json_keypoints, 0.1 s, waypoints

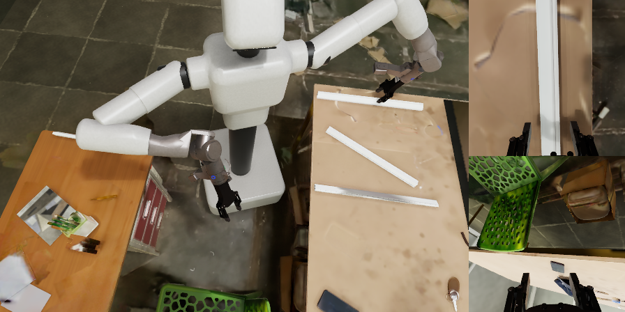R 403 -137 165, 67 18 -72, -55 77 -31, 54. L -9 650 57, -10 -25 -96, -94 35 0, 53. Camera 616 -180 1151, -39 9 -92, 22 98 0
{"right": {"points": [322.6, -158.3, 252.0, 422.8, -165.0, 176.7, 382.3, -108.1, 153.6]}, "left": {"points": [2.9, 679.8, 172.4, -43.1, 662.5, 57.0, 25.1, 636.7, 56.8]}}

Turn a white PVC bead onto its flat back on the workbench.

{"right": {"points": [323.0, -158.3, 252.1, 422.9, -165.2, 176.4, 382.2, -108.5, 153.2]}, "left": {"points": [42.2, 659.5, 158.5, -2.7, 650.3, 41.6, 63.3, 617.1, 42.2]}}
